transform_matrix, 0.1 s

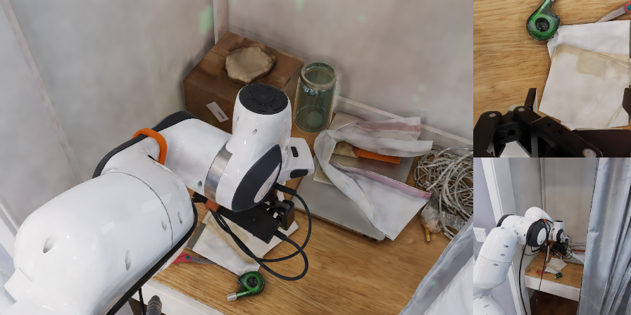R 681 109 153, 1 2 -100, -16 99 2, 88. Camera 295 -210 1023, 43 41 -80, 69 -73 0
matrix: -0.987 -0.161 0.011 0.681 -0.161 0.987 0.017 0.109 -0.013 0.015 -1.000 0.153; gripper: 0.088

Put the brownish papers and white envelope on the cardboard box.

matrix: -0.983 -0.185 0.005 0.693 -0.185 0.983 -0.001 0.106 -0.005 -0.002 -1.000 0.150
